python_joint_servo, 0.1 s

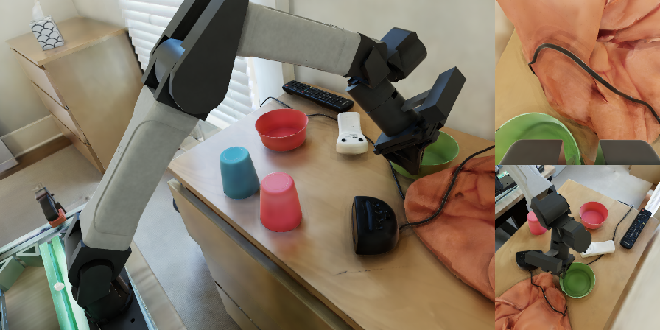R joints -4 136 108 -36 34 61, 535 -98 33, 33 -58 -74, -93 -34 -15, 6. Camera 97 -365 460, 33 71 -63, 84 -53 -16
arm.servo_j([-0.066, 2.367, 1.892, -0.632, 0.587, 1.071])
arm.gripper.move(0.006)

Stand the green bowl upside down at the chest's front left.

arm.servo_j([-0.065, 2.365, 1.899, -0.640, 0.586, 1.071])
arm.gripper.move(0.000)
